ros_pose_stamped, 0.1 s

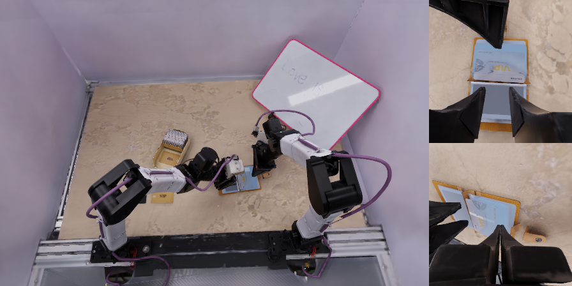R 259 -180 26, 6 39 -92, 9 -92 -39, 0. L 241 -98 28, 13 -84 -53, -99 -14 -2, 40. Camera -86 -27 938, 47 0 -88, -4 -100 -2
right_pose: {position: {x: 0.2593, y: -0.1796, z: 0.0255}, orientation: {x: -0.979, y: -0.038, z: -0.038, w: 0.199}}
right_gripper: {position: 0.0000}
left_pose: {position: {x: 0.2407, y: -0.0977, z: 0.0284}, orientation: {x: 0.656, y: -0.577, z: 0.372, w: 0.312}}
left_gripper: {position: 0.0395}

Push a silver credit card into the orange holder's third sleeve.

right_pose: {position: {x: 0.2591, y: -0.1807, z: 0.0206}, orientation: {x: -0.979, y: -0.040, z: -0.038, w: 0.194}}
left_pose: {position: {x: 0.2379, y: -0.1039, z: 0.0268}, orientation: {x: 0.635, y: -0.585, z: 0.374, w: 0.339}}
left_gripper: {position: 0.0399}
